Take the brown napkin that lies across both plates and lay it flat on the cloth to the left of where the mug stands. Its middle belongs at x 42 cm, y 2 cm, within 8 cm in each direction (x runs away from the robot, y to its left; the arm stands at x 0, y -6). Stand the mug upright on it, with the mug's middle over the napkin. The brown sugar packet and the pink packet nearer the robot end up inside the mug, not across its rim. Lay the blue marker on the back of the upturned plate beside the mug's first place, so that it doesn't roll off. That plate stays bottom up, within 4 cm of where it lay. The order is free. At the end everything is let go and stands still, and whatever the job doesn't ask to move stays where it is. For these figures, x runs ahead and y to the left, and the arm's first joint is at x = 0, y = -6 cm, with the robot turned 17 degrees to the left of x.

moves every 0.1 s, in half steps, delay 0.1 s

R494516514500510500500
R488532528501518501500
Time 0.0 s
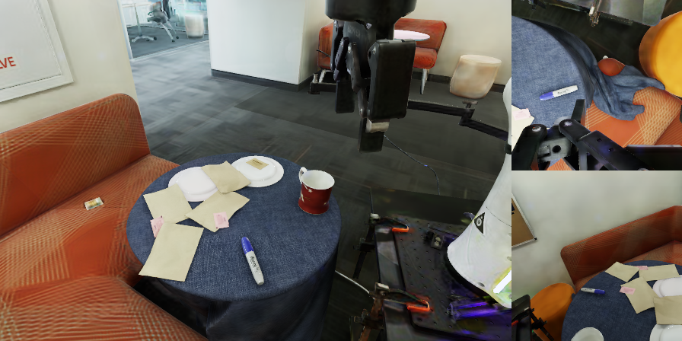C534 R530539326512599502502502400088e641460346

R479552548501532504500
R470564559501540504500
R473558556501536504500
R472560557503538506500
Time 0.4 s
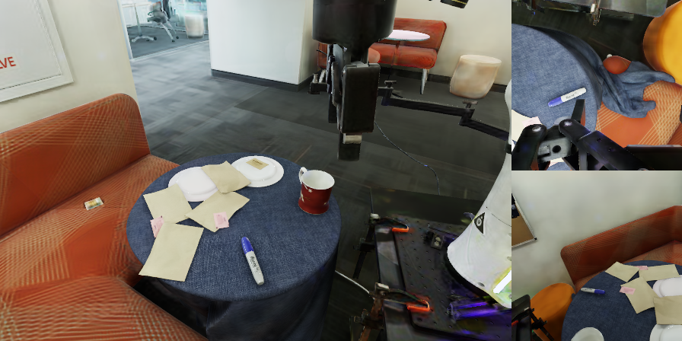C534 R528546332512599501489502401088e639460345

R469562557503542506500
R475552549503536506500
R473554553503540506500
R472558557504542507500
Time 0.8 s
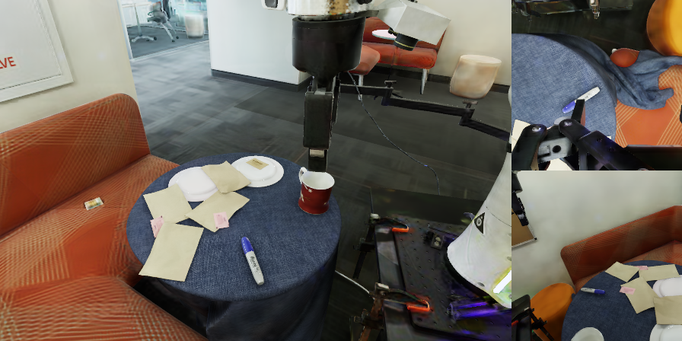C534 R525555339510599499471502404088e636459345

R475548549504536507500
R473552553506538506500
R472556557506544506500
R476546547504536504500
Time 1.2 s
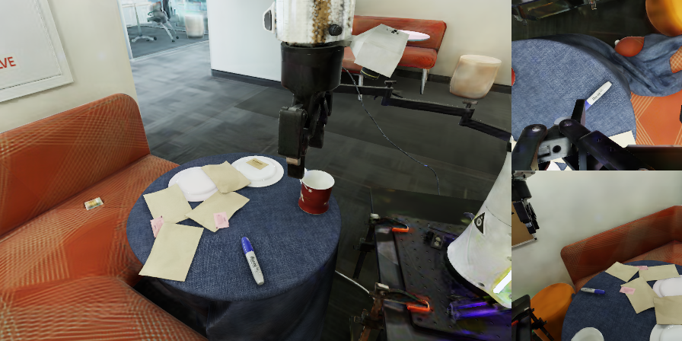C534 R521562346508600498453502412088e632458344

R473552553504538504466
R469556557506544506466
R467564564506550506468
R466568568506552506478
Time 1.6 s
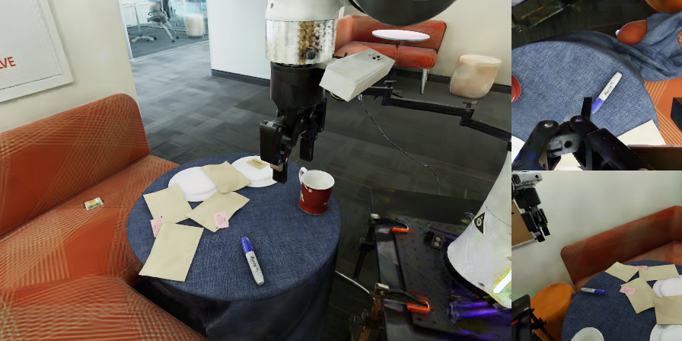C534 R518570353505600497436501423071e626458345

R466570566506554506488
R464568564506554506500
R464570564501542501500
R463570566497530500500
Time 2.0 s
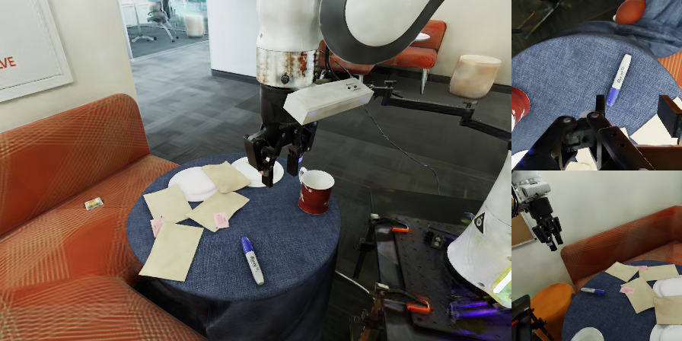C534 R513580362502600497419500442054e617458348

R460570565494520497500
R453570567492516497500
R447570567490512496500
R443572565487510495500
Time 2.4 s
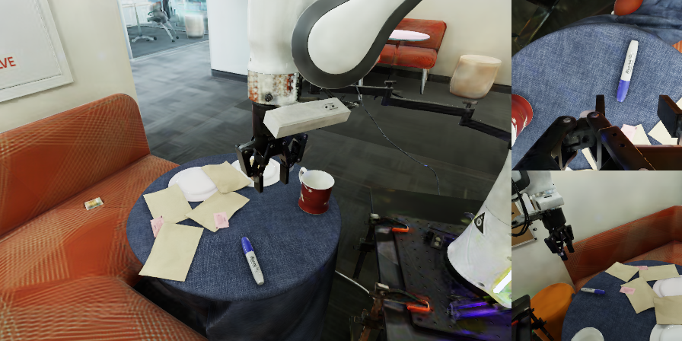C534 R510590370503600494413500452054e606459353

R452554548489506497500
R448554547486504497500
R445556547483506497500
R441562554482506495500
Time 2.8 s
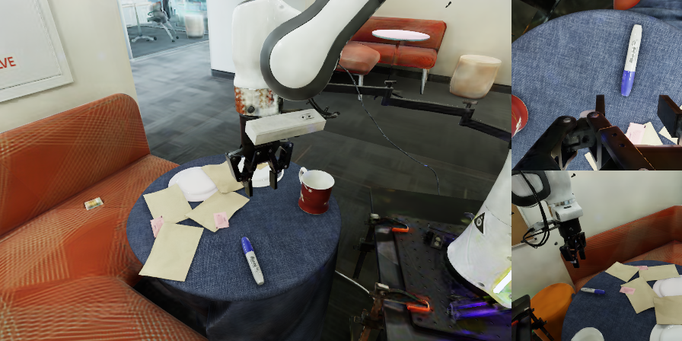C534 R506599378506599489410501456054e594462359

R452550543486504497500
R451554544482506495500
R448556541478508494500
R442560547475510491500
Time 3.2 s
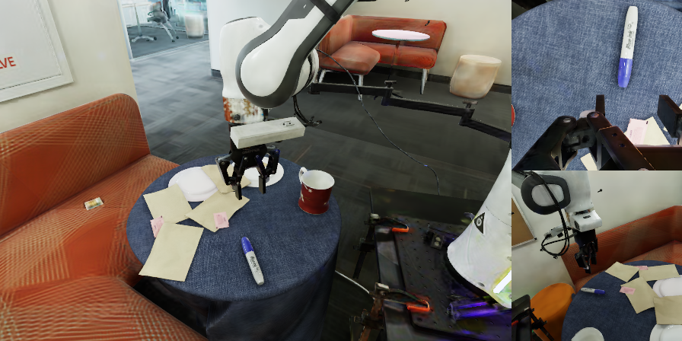C534 R500607385507598483409500459054e584468366

R451546538479506492500
R449552540476506492500
R447554540473508492500
R441558545471510489500
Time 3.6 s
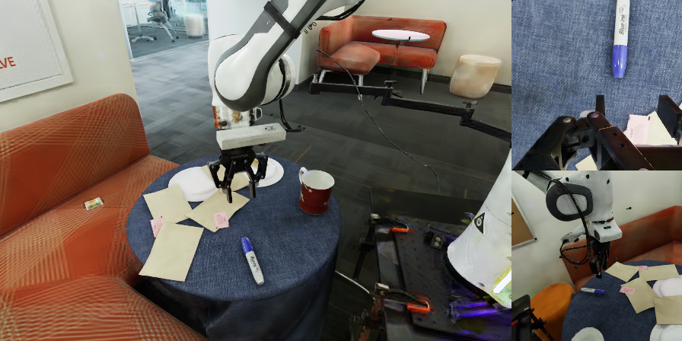C534 R495615390510596474407500464054e574476373

R451546538476508492500
R448550541478508494500
R449548540478506494500
R451544538479506495500
